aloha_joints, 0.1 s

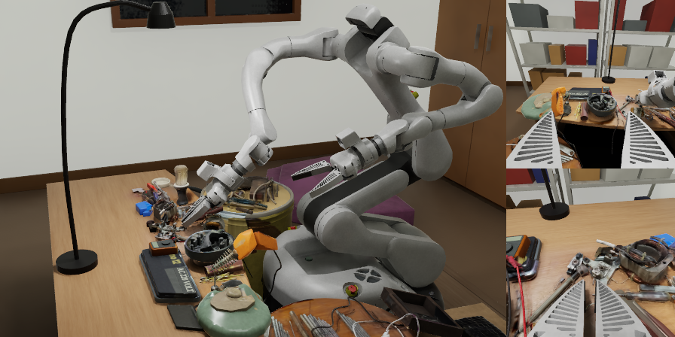R joints 38 -2 -140 -89 150 37 -52, 636 -17 42, 70 -11 -70, -15 -99 0, 17. L joints 128 -3 -8 -164 -6 18 -6, 337 250 232, 93 -2 -37, -1 -100 2, 119. Camera 1014 1693 864, -32 -88 -34, -94 34 0
[2.231, -0.044, -0.133, -2.854, -0.106, 0.307, -0.102, 0.99, 0.671, -0.034, -2.451, -1.549, 2.618, 0.649, -0.913, 0.14]

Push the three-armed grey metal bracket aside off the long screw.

[2.231, -0.044, -0.133, -2.854, -0.106, 0.307, -0.102, 0.99, 0.682, -0.013, -2.472, -1.546, 2.657, 0.655, -0.891, 0.14]
